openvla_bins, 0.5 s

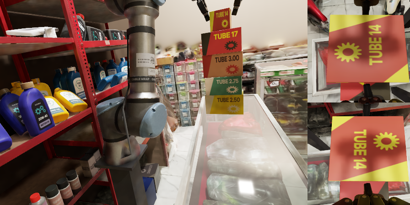R 392 -437 892, -15 90 41, 42 -32 85, 0. L 278 -434 949, 43 90 12, -41 31 -86, 0. Camera 405, -15 -95 -28

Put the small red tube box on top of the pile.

132 128 126 128 128 128 0 124 128 130 128 128 128 1
